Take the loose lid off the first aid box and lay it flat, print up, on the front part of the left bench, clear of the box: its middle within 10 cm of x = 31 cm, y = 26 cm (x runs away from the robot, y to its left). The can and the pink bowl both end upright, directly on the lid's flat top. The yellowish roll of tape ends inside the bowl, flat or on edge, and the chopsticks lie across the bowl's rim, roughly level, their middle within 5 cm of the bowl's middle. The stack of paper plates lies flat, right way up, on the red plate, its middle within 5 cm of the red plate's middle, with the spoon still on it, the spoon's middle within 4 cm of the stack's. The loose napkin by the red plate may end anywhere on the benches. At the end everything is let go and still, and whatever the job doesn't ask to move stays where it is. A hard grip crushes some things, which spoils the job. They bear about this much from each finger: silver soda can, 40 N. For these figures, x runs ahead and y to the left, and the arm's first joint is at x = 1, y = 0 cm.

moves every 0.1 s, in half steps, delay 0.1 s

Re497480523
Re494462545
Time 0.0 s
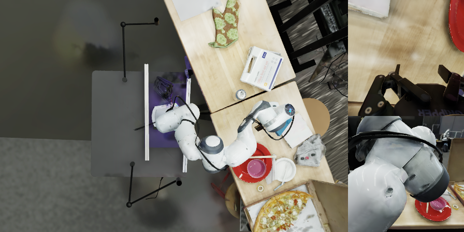C588 R650989243484596476435471430089e561885207

Re490446570
R502494496e485430594
R502486494494498498500e482422612
R503480493493498497500e480422622
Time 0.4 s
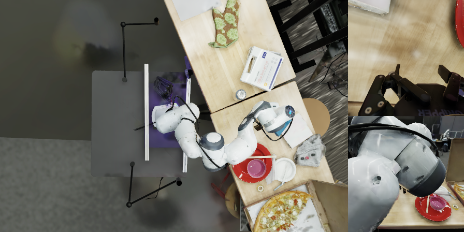C588 R649991244482596480434473430089e560881212

R502478490491498496500e477426628
R501478487491498496500e477436623
R498484488493498497500e480450616
R494494493e484464607
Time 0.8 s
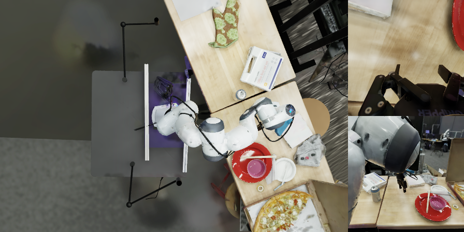C588 R650989243484596477434472430089e558872228

R492506499e492478595
R491516505
R492524508
R496526509505500504500
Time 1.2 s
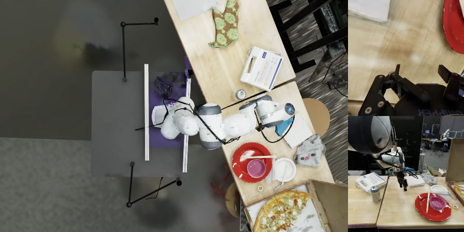C588 R650986242486595474434471431089e555867242

R500524504505500504500
R505516504
R508510506
R508504508
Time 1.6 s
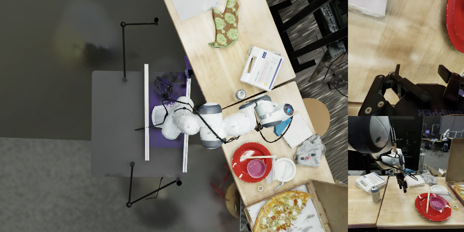C588 R648989242484596475435471430089e555867243

R510498507
R509496504
R506496501
hold
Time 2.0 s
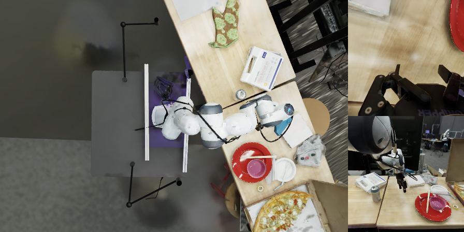C588 R650989243484596476435472430089e556867243

hold
R496498498
R494498498
R494498498
R494498498
R496498498
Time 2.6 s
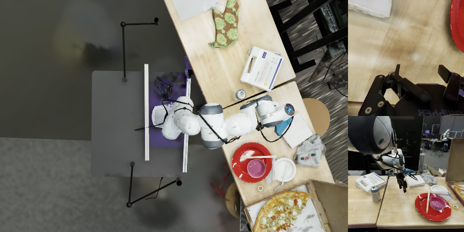C588 R650989243484596476435472430089e557868243

hold
R498480499501506498500
R500462500502510496500
R500428500501520492500
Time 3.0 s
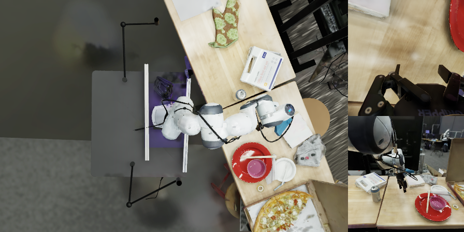C588 R650988243483596477434472430089e556867243

R496398498500526489500
R489370521501542483460
R481356544501554478460
R469388591501562478460
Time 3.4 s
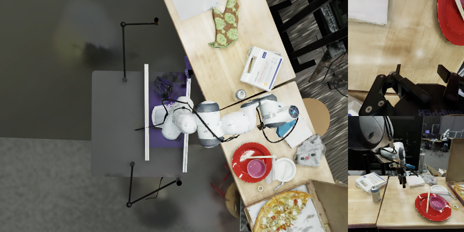C588 R651976245485597482424477439081e551865246

R460426629501564478460
R453474654502560481462
R447508662503558484471
R449526659502558486480
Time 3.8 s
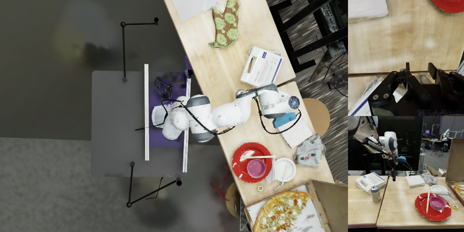C588 R647963265489599489408486463045e542861252

R455530655503558484489
R460530653503558482500
R462530653503558482500
R464528654505558483500
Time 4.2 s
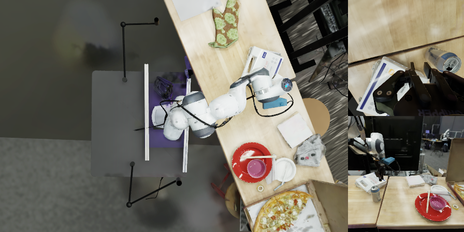C588 R641966292491599494401491487029e540861256

R465530657505558483500
R469530652506556485500
R473532647510554487500
R480532627509548489500
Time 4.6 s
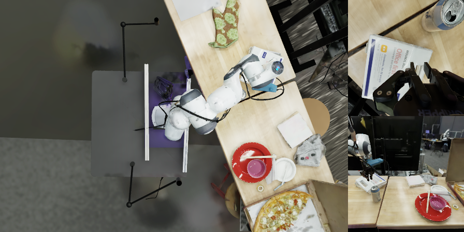C588 R634968316496600499401496513029e540861259

R489530606508542491500
R498524575506532492500
R505518554503524493500
R511512531501516494500
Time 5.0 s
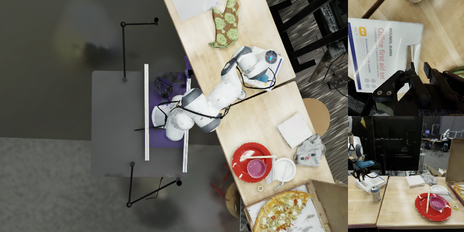C588 R630972332498600504405497531029e543862261

R515508515501510494500
R516506509499508493500
R514506504499506493500
R512506503499504493500
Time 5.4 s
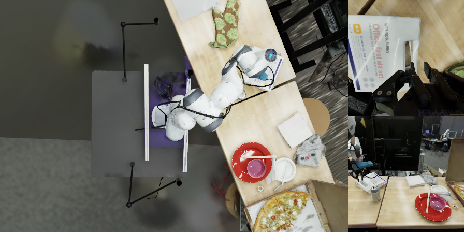C588 R630972335498600504406497534029e545863261

R512506503499504493500
R510504502501504494500
R506504501
R501504498
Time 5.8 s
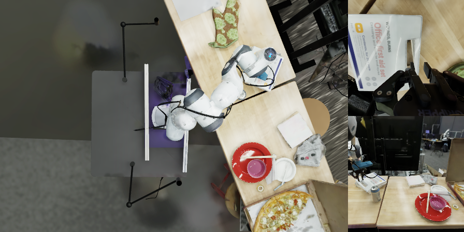C588 R631972336501600504407499536029e545863261

R500504496
R498502495
R498502495
R498500495
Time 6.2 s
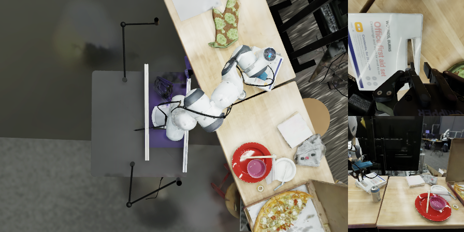C588 R631973336501600504407500536029e546863261

R498500495
R499498497
hold
R499496497
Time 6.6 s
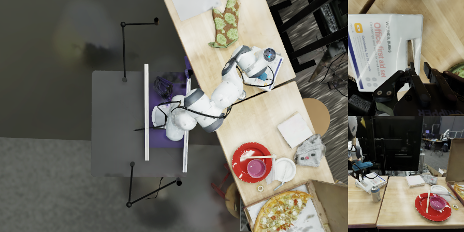C588 R631973336501600504407500536029e546863261

R499496497
R495508496502498501500
R491520496506498502500
R489538495506498502500
R487552499506496502500
R490554502505496504500
R493556506505496504500
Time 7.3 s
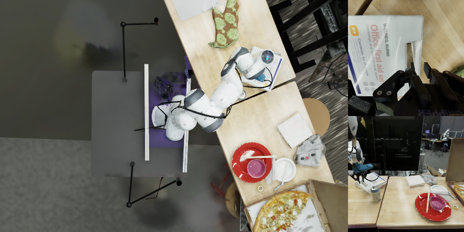C588 R630978334502600505407500537029e546863260

R499546506
R503538508
R506526507
R507516505
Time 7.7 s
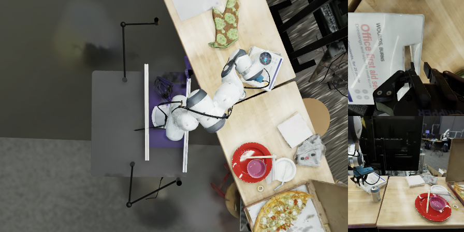C588 R629983335501600507406498535029e549864260

R507512505
R505508504
R505508504
R505508504
R505508504
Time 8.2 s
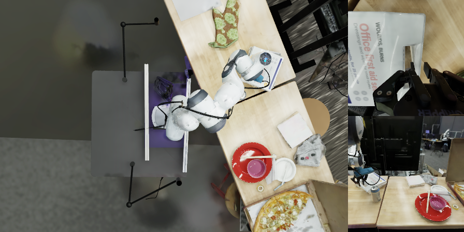C588 R629984335501600507406498535029e550865260

R504506506
R503502508
R503498508
R502496505
